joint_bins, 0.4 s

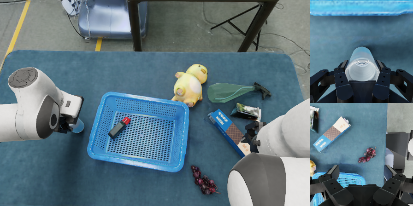R joints 0 -40 0 -153 0 113 45, 334 -250 307, 0 1 -100, -100 1 0, 85. L joints 7 11 0 -140 1 151 58, 484 312 88, 0 1 -100, -99 11 0, 51. Camera 238 -27 858, 40 3 -92, 5 -100 -1

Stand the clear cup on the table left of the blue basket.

128 128 128 128 128 128 128 255 128 128 128 127 128 129 128 33
